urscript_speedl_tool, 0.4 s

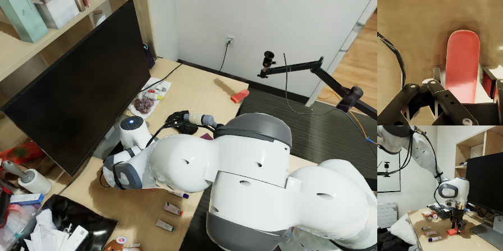R -181 904 369, -5 99 -11, 41 11 90, 55. Camera 921, 0 82 57, 100 0 0

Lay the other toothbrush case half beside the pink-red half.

speedl(in_tool([-0.002, -0.002, -0.027, 0.00, 0.00, 0.00]), a=5)
rq_move(96)
